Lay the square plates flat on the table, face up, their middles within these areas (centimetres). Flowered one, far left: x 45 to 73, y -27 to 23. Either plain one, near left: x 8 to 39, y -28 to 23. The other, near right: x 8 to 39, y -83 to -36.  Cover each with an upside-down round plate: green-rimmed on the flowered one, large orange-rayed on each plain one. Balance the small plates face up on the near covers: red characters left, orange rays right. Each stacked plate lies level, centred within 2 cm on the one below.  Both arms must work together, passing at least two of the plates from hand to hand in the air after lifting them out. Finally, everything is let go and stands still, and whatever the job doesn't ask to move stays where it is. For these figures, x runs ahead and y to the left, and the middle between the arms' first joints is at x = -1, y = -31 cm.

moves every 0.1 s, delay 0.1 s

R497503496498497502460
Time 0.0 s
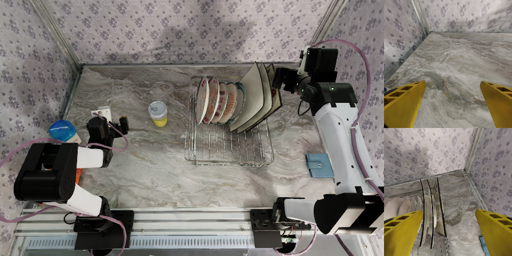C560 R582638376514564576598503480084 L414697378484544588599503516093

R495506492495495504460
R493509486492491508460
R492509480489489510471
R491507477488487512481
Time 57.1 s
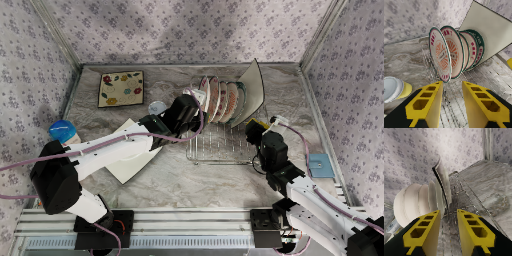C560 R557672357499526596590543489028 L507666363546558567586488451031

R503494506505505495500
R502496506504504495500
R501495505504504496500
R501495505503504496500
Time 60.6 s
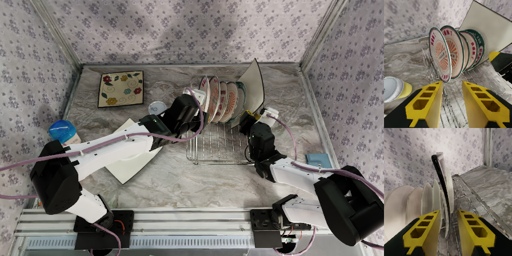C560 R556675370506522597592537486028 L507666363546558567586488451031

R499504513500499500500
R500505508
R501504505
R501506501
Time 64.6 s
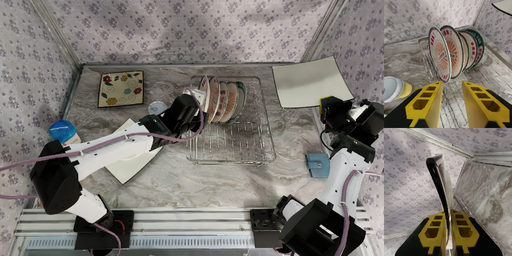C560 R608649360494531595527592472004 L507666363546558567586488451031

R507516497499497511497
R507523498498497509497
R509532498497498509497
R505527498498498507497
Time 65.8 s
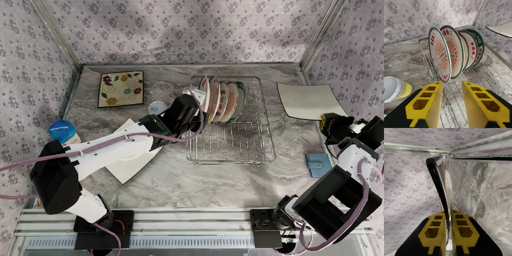C560 R617670358491542590507591458004 L507666363546558567586488451031

R498510499501497499497
R498510499
R499510499501498500497
R499509499
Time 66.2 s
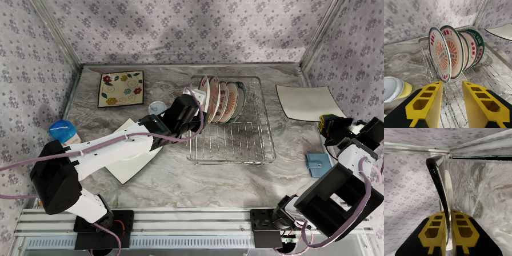C560 R617673358490544589506590456004 L507666363546558567586488451031

R499506499
R498504499502498498497
R498502499502498498497
R498502499503498498497
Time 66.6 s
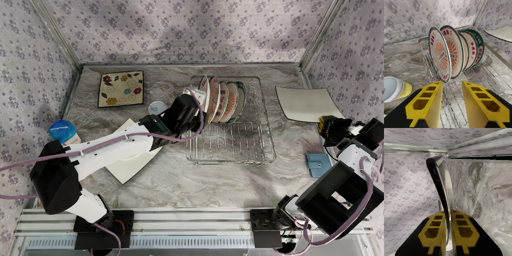C560 R617674358490545589505589456004 L507666363546558567586488451031

R497502499503497498497
R497502499503497498497
R497500499502497499497
R497498500502498500497
R497497501502498500497
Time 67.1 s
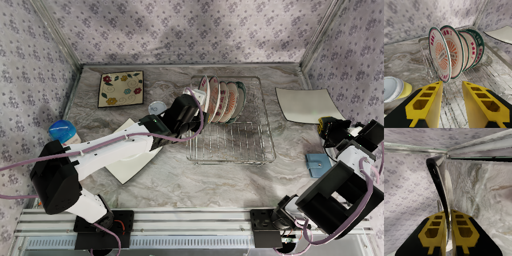C560 R617675357491544589507590456004 L507666363546558567586488451031

R497498501
R497499500
R498499500
hold
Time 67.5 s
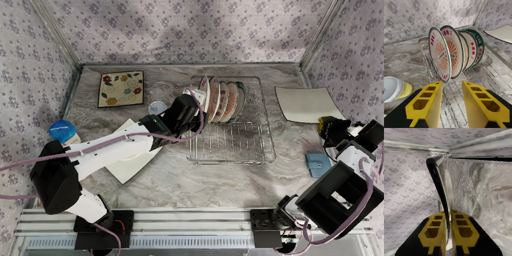C560 R617674358489543590508590458004 L507666363546558567586488451031

hold
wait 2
R502501497501503500497 L506506512500497501500
R504502494501506499497 L512511524500494501500
R504512495502506498497 L516514529500494501500
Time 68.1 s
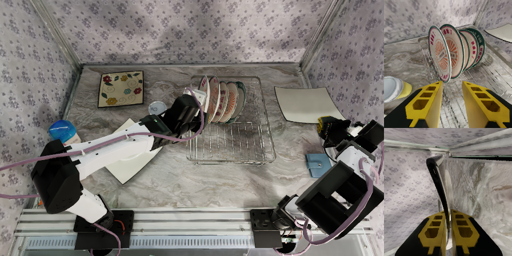C560 R616676357490543590507590458004 L508669364545560566587489452031

R505517498503505497497 L516507529502496499500
R507522501503504496497 L512498525504497497500
R509526503503504496497 L510492525505497495500
R510529504501504497497 L508490523505497495500
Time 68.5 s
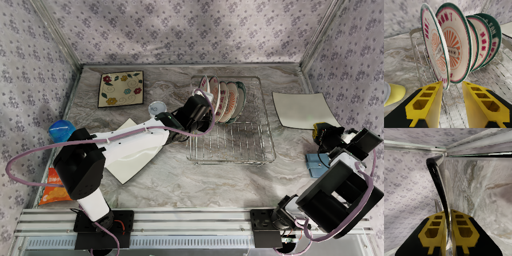C560 R615684356491542590508591459004 L512677369541563565588491453031

R509529503501504498497 L507490520505498495500
R509524503501504497497 L506488515504498496500
R509522503501504497497 L505486512504499496500
R508518502501504498497 L505485511504499496500
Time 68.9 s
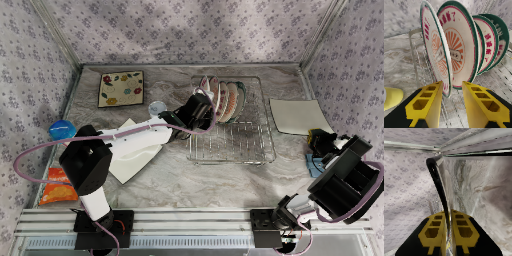C560 R615694355490542590507591458004 L513678371541563566588490454031

R508515502500504498497 L504485510504499496500
R507511502500504499497 L503486510504499496484
R507509502499504499497 L502486511504499496484
R506507501499504499497 L502488510503499497476
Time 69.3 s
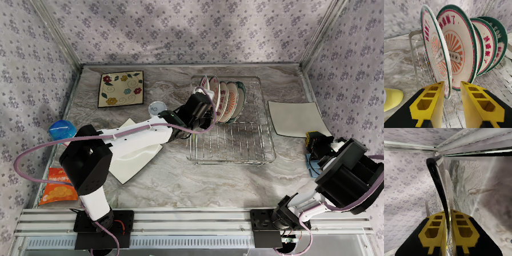C560 R615698356491541591507591459004 L513677372542561567589490455016

R505506500498504500497 L501492506502499498484
R505513496490504500497 L502495503
R505521492481505499497 L502496502
R505528489473504498514 L500492501501500498500
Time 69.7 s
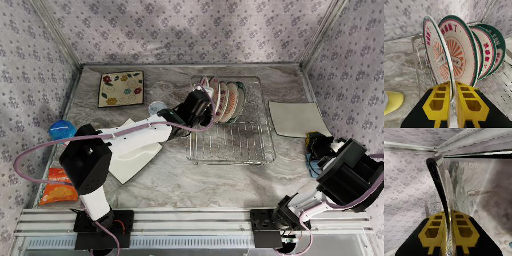C560 R616700355492545589507589456004 L513676374542560568589489455005

R506528488469504496509 L498487500501500497496
R503535483463505497516 L495481499500500496496
R500535480461505497507 L492475499500500495496
R500530481465504498515 L495467498500500496496
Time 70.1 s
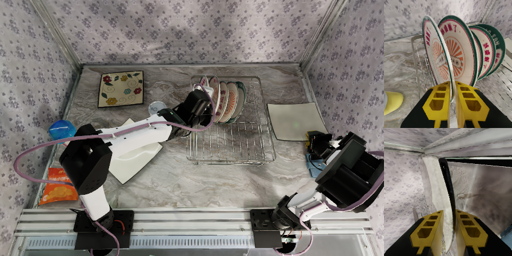C560 R617704356495565576511576436024 L513675374543561567588488455005

R501526481470503498510 L497460497500499497496
R499521477477503500505 L503448497
R498516473481503501500 L508439497502498497496
R498506470483503502500 L509435496502499498496
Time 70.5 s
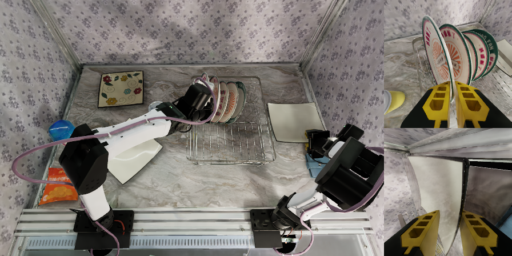C560 R617707353495574567512567427031 L515663375544561566588485455005

R500495468485504501500 L506439496
R503492474488504500500 L502464494
R499480480488503494500 L499473493499499502496
R493472484486502489500 L498475493497499502496
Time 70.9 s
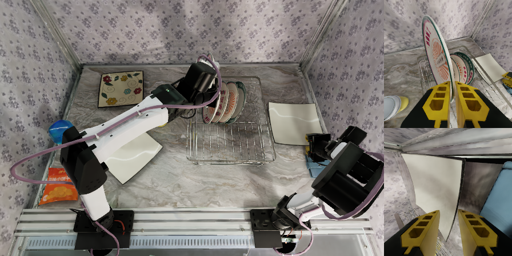C560 R617703350496576565512565425031 L517649375546558567588484455005

R479464488484500484500 L486462489495499495496
R467459493483498481500 L475449485494499487496
R465469492483499483500 L464453480492500485496
R470480489483502485500 L455451479492499484496
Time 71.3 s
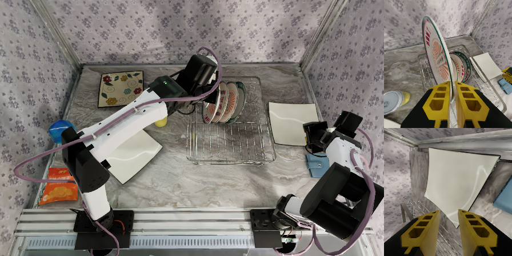C560 R606685356503576565533561428031 L514644373547563562588477457005

R477489486483505486500 L453448478494499484496
R488496483484507489500 L466457479497500487496
R488492485487507487500 L468469477496501488496
R486488487489506486500 L467478476494502489496
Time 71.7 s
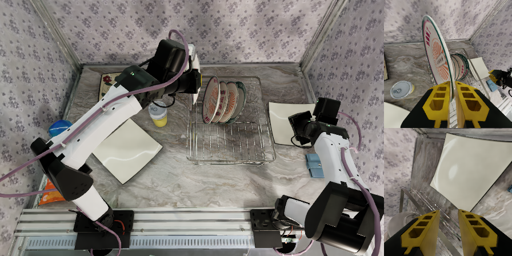C560 R596681358507579561542553426031 L502632371551560562586465463005

R478484490491503484500 L460481476492501489496
R488486489492505486500 L467480478495501491496
R490487488492506485500 L467478476497500490496
R488488488492506484500 L467480473496501489496
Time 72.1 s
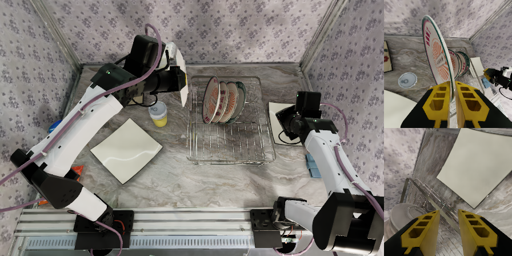C560 R583675361510578561553548430031 L489630368554561558584456469005

R480486490493504482500 L462482471495500489496
R490490489493505484500 L468482477496500491496
R494494488493507483500 L470484474497500490496
R492496488493507481500 L471487471496501489496
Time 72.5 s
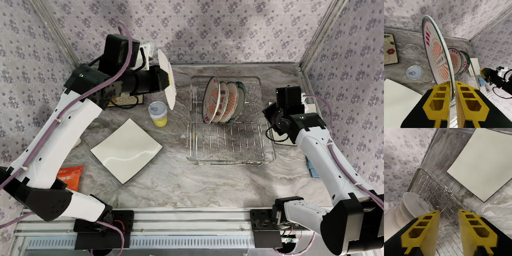C560 R573670363511576564560546434031 L479627366555561557583449475005

R483494490493504479500 L465490469495500489496
R491494490494505481500 L473488472497500490496
R495493490496506480500 L475489470497500490496
R493494489496506479500 L476493468496500489496
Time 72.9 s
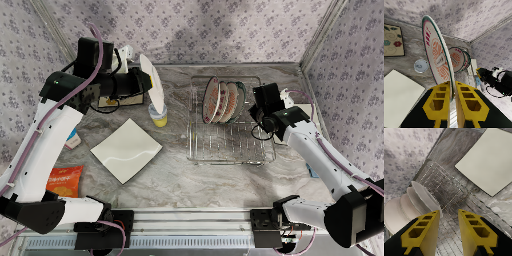C560 R560667364513575564568540439031 L467627362556560557580442483005

R485492490497504477500 L469497467495499488496
R493494491497504479500 L477496470497500490496
R496494491499505478500 L480497469497500489496
R495494490500505476500 L482500468497500488496
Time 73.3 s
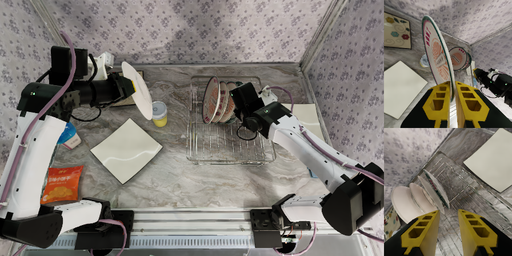C560 R548666364516574566575535443031 L456627357556559558576436492005

R486492492501503474500 L476505467496499486496
R493493492501503477500 L482503471497500489496
R496494492503503476500 L488504472498501488496
R495494491504503475500 L492507474499503487496
